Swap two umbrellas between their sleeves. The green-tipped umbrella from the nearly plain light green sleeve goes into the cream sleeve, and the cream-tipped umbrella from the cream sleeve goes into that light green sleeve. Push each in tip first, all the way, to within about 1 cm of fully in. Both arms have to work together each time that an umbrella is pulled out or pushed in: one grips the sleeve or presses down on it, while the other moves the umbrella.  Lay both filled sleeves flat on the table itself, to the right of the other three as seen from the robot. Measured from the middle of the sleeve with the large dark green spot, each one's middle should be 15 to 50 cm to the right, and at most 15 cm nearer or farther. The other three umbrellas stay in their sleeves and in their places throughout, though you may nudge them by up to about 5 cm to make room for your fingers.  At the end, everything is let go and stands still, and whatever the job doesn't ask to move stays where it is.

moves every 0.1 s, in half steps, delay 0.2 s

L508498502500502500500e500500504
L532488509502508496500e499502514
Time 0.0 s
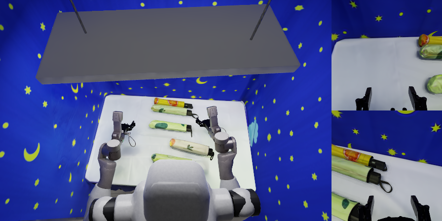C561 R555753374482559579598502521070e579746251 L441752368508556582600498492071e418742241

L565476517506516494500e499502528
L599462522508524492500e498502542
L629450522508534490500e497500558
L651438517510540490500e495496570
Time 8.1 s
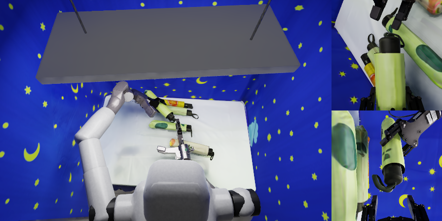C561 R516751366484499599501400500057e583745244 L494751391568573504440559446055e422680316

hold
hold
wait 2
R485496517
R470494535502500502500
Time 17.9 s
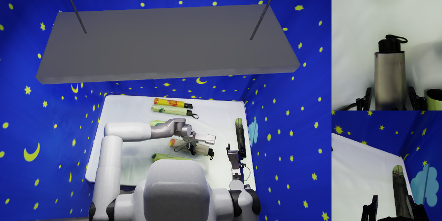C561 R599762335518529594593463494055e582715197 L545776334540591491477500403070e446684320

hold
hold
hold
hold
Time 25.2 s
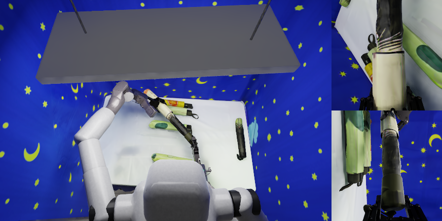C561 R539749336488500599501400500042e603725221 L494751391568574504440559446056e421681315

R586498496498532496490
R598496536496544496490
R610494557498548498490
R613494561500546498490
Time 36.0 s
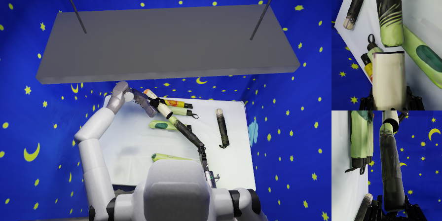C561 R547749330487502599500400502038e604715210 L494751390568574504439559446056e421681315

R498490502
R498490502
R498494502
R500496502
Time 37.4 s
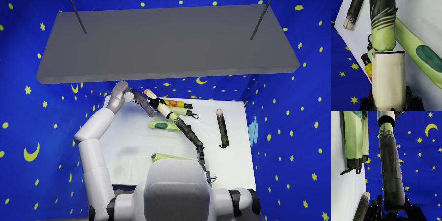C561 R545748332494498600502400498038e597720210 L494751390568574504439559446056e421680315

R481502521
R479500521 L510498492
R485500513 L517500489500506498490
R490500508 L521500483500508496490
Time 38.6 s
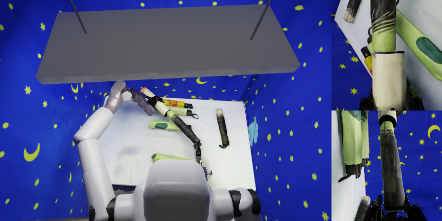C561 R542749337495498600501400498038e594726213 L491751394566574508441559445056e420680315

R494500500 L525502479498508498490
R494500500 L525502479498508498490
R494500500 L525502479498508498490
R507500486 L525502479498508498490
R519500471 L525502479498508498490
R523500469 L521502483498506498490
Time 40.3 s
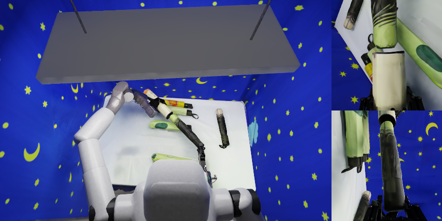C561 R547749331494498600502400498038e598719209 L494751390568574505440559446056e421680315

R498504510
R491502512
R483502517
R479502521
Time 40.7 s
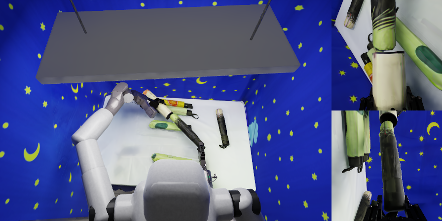C561 R547750332494498600501400498038e598721210 L494751390568573506441559445056e419680315

R479500523
R479500523 L508498494
R485500515 L514498491
R490498508 L521500485
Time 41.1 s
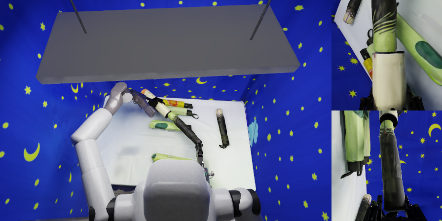C561 R544750336495498600501400498038e595724212 L491751392566574508442559444056e418680314

R492498502 L523500483498504496490
R492498502 L523500481498506496490
R490498502 L521500481498506498490
R490498502 L521500481498506498490
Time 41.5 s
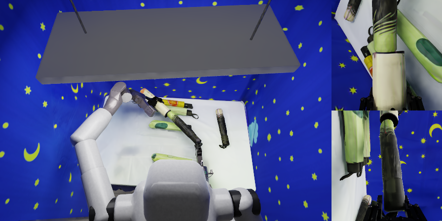C561 R544750337495498600501400498038e595726213 L491751393566574510442559443056e418679314

R490500502 L523500481498506498490
R492500502 L523502483498506498490
R492498502 L523502483498506498490
R492498502 L523502481498508498490
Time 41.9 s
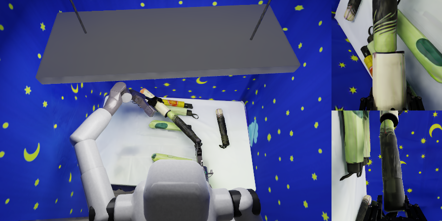C561 R543750337495498600501400498038e594726213 L490751393566574510442559443056e418679314

R492498502 L523502481498508498490
R492498502 L523502483498506498490
R492498502 L523502481498506498490
R505498486 L523502481498506498490
R519498473 L523500481498508496490
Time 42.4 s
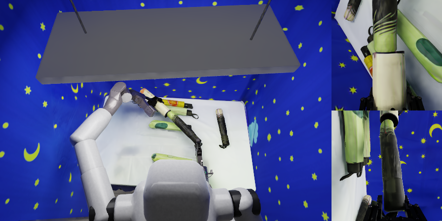C561 R543750337495498600501400498038e594726213 L490751393566574510442559443056e418679314

R521498469 L517500487498506498490
R519500473 L506502496
R513504485 L498502502
R506504494
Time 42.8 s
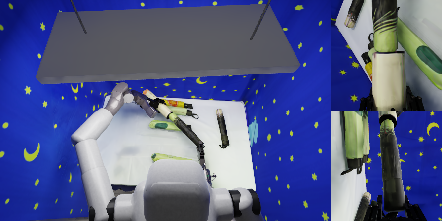C561 R547750333494497600502400497038e597721210 L494751390568573507441559445056e418680314

hold
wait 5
R496498500 L498500498500498500490
R492494502500498502490 L498500498500494500490
R492494502 L498498498
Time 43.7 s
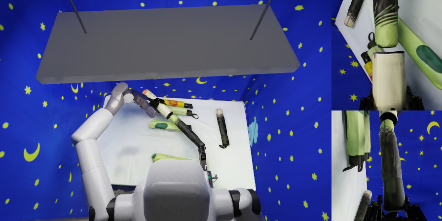C561 R548750331494498600502400498038e598720209 L494751390567574507441559444056e418680314

R494496502 L498496498500496500490
R490500506
R485500511
R483500517
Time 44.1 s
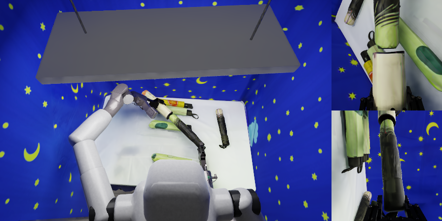C561 R547749332493498600502400498038e598720210 L493751390567574509443559442056e416679313

R481500521
R479498521
R479498521
R487500513
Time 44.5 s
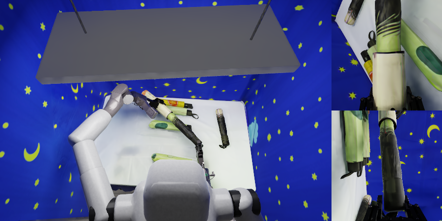C561 R544749335493498600502400498038e596723211 L493751390567574509443559442056e416679313

R496500506
hold
hold
R479502523
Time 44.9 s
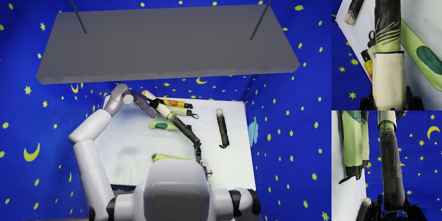C561 R542749337493498600502400498038e594726214 L493751390567574509443559442056e416679313

R460502544500498500490
R439496569
R426496585504498500490
R422494591504496502490
R424494591
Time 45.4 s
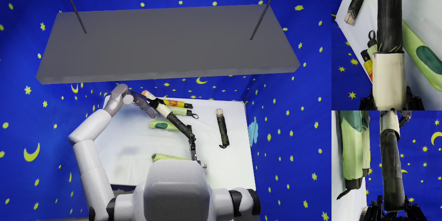C561 R533750347492498600502400499038e588734221 L493751390567574509443559442056e416679313

R428494583
R433496577
R441496567502498502490e463524578
R449496560e473516575
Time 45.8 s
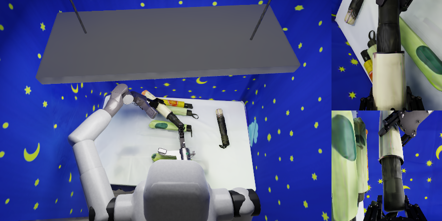C561 R518751363491497600502400498038e575744236 L493751390567574509443559442056e416679313

R458496550
R464496542
R475498531
R481498523500498500490e500502538
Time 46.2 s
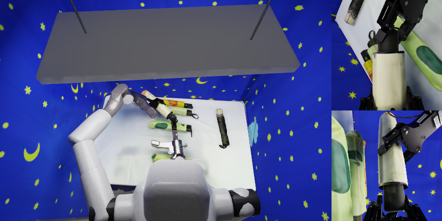C561 R509750374490497599503400497038e569747248 L493751390567574509443559442056e416679313

R489498514e511500528 L504502494
R494498508 L508502490
R498500502 L513502489
R498500502 L513504487
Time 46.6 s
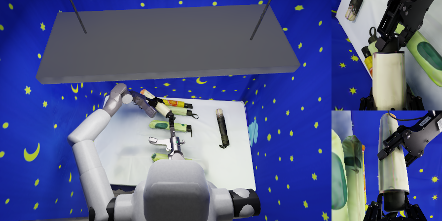C561 R506750378489497599503400497038e568748254 L491751392566574511444559441056e416679313

L513504487
L513502487
L513502487
L513504487
L513504487
L513502487
L513502487
L513504487
L513504487
L513502487498504498516
L513502487498504498516
L495478478502496510512
L467452479505486522500
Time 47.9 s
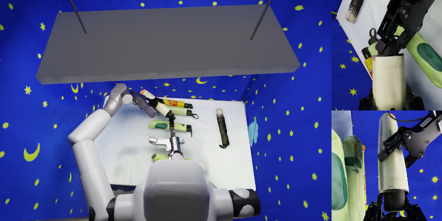C561 R506750378489497599503400497038e568748254 L492751391567574511444559442058e416679313

Re515500517 L465436476507488522500
Re517498519 L471444477507490520500
R523496479 L481470487505494512500
R548498458500502500490 L492488498
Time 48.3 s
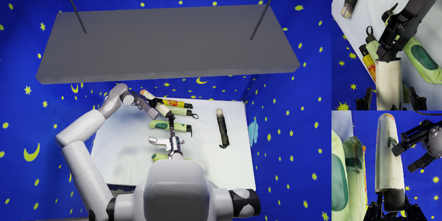C561 R506751378489497599504400498038e569748255 L490744386558580515441554440070e409670309

R586504448500516500490 L492502504
R612506449498528500490 L494500506
R622506453496534500490 L509508478492490506500
R622506455496536500490 L526518449482482509500
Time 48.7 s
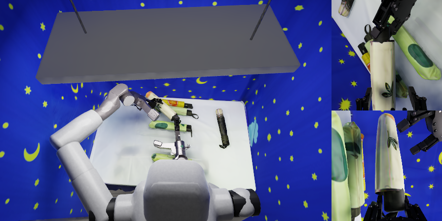C561 R517750371496496600503400496038e576746248 L488740384554583518440552440070e406666307

R622504457498536500490 L552526412472480511500
R622504455498536498490 L561532397467476513500
R622506453496536500490 L563532385468476511500
R620506453496534500490e481480433 L559532384470476507500
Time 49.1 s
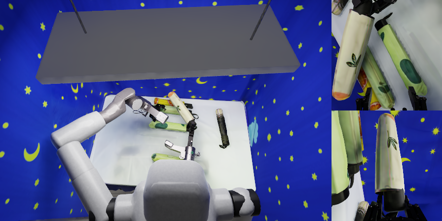C561 R539750363518497598502400497038e579744238 L493744375547587513446541427070e407665307

R620506451496532500490e475476427 L553530382476478505500
R623512443494532502490 L549530380478480503500
R619514441494528502490 L546528374480480503500
R615512439494524500490e495466440 L543528376482482501500
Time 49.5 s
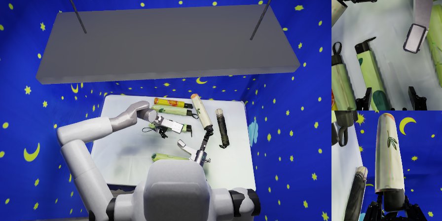C561 R566750353543499590500400499038e576740225 L506751349540591502462519410070e410666309

R613514435494520500490e495458434 L541526376482484499500
R611518429492518500490 L539526380482484499500
R607520427492514500490 L532520407486488499500
R605518429494512500490 L525514431490492500500
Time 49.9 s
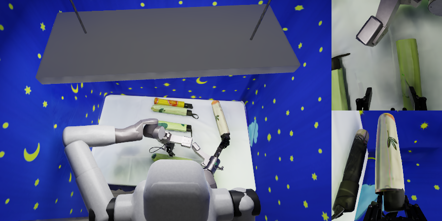C561 R586752343555502583501400502038e576734215 L513756328540592497474508404070e411672310

R595524434490514506490 L511508468494496500500
R587532440488514509490 L505502488e506488504
R550542466487514523490 Le504478504
R519548485488516536490 L498500508
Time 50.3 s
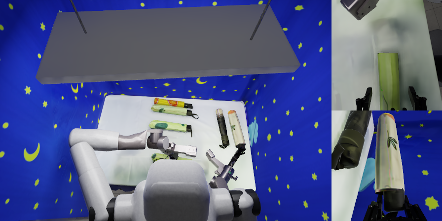C561 R609758328564509577504400508038e578725204 L518759313540591492480500402070e413680312

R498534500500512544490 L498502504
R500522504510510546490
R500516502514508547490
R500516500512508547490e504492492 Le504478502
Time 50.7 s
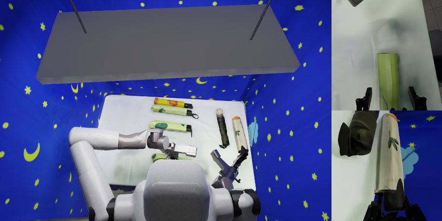C561 R613767324565529570531406511038e576723202 L518759313540591492480500402070e413678312

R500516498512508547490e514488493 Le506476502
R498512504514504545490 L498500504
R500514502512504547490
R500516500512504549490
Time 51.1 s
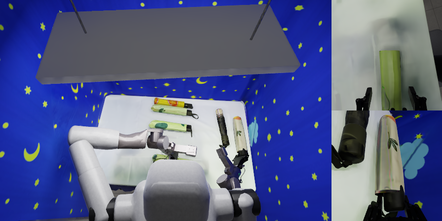C561 R613771324556543571561421500038e575721200 L518759314540591492480500402070e414676312

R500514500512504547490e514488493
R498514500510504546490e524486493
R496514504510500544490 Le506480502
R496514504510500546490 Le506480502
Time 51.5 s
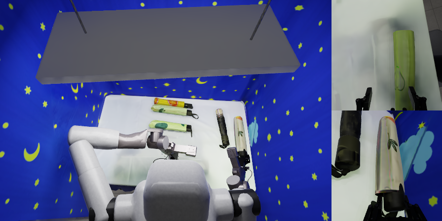C561 R613774324541554574584447492038e573719199 L518759314540591492481500402070e414675312

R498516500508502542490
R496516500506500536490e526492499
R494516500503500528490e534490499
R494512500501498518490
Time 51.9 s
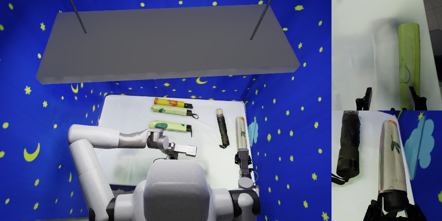C561 R613776325525557578596475488038e574719198 L518759314540591492480500402070e414673312

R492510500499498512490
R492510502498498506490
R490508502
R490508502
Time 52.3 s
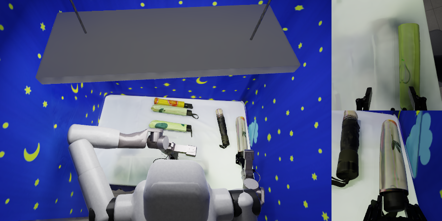C561 R613777324519558579598485487038e577717198 L518759314540591492481500402070e414673312

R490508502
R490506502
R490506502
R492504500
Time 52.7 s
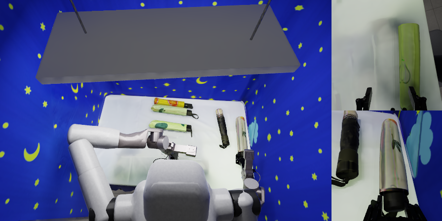C561 R613777324519558579598485488038e578717198 L518759314540591492481500402070e415673313

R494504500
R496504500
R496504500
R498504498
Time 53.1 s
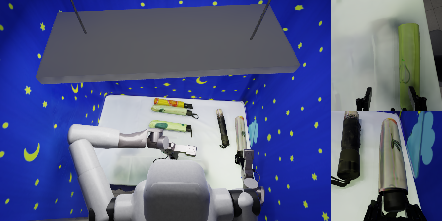C561 R612777325518558579598486488038e578718198 L518759314540591492481500402070e415673313

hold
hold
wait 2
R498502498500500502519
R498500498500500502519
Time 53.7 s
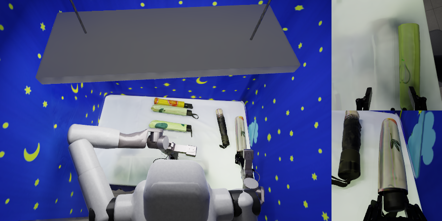C561 R612777325518559579598486488038e578718198 L518759314540591492481500402070e415673313

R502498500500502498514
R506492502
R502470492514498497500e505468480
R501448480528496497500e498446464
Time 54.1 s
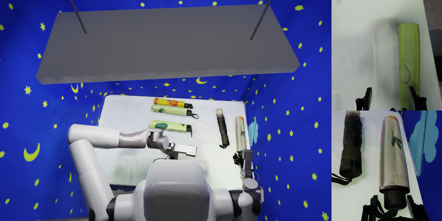C561 R611778324517559578598487488055e578717198 L518759314540591492481500402070e415673313

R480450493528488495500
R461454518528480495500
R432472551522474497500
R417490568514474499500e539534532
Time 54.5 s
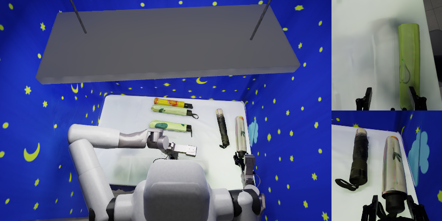C561 R608769325513543589599487493055e578712194 L518759314540591492481500402070e415673313

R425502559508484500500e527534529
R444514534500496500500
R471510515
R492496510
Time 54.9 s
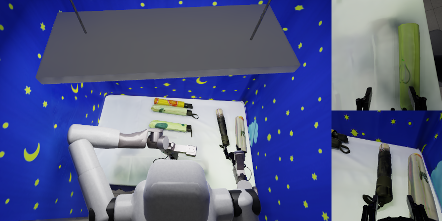C561 R594768334500537593599486505055e582716198 L518759314540591492481500402070e415673313

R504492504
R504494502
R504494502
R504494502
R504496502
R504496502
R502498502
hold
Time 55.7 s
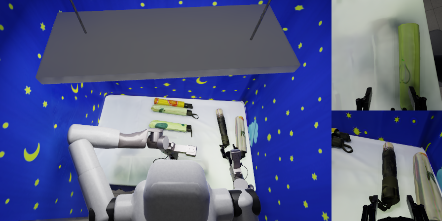C561 R591769335500537593599486505055e582717199 L518759314540591492481500402070e415673313

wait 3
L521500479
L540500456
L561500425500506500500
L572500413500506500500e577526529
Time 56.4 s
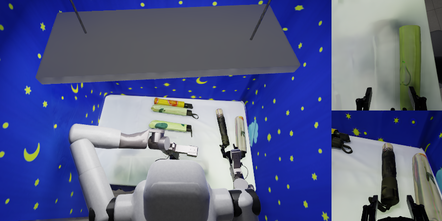C561 R591769336501537593599486505055e582717199 L520759312540591493482501402070e417674314

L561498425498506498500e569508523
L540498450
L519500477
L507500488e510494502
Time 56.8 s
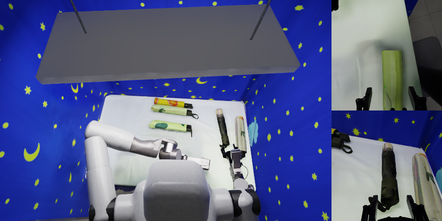C561 R592769336501537593599486505055e582717199 L532759298540591492479501402070e429678318

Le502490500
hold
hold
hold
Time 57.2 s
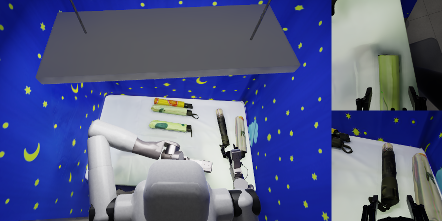C561 R592769336501537593599486505055e582718199 L534759296540591492479500402070e432678319

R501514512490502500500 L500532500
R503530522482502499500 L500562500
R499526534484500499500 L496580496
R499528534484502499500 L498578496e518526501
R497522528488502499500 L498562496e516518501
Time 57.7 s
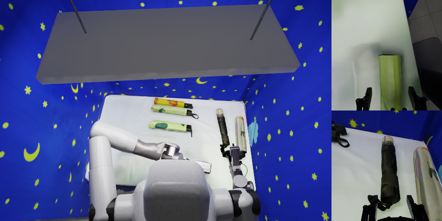C561 R592773338502545589599486505055e583721202 L534766297541591492479502402070e433681319

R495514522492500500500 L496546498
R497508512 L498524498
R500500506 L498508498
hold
